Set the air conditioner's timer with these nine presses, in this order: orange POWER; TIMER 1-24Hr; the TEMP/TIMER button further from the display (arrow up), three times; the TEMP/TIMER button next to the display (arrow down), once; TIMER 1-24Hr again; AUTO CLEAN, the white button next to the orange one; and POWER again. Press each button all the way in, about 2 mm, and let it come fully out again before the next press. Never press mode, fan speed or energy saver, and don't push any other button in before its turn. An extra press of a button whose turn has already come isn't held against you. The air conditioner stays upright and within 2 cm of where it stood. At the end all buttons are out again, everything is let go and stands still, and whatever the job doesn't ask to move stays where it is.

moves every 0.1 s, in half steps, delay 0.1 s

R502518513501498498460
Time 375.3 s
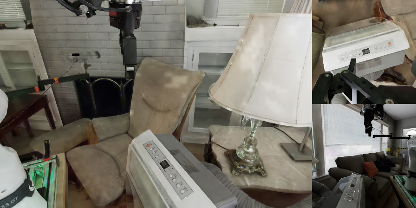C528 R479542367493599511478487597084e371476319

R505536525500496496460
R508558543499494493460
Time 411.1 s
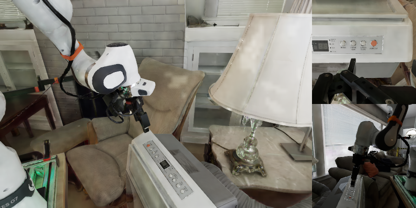C528 R482613407516598512454497589084e409473343

hold
hold
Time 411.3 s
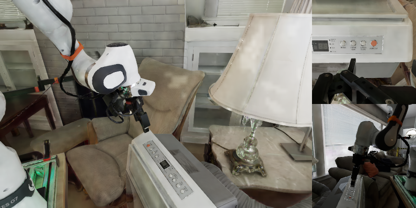C528 R482613407516598512454497589084e409473343

hold
hold
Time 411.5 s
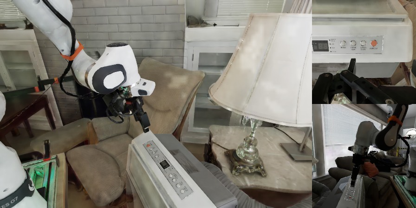C528 R482613407516598512454497589084e409473343

done
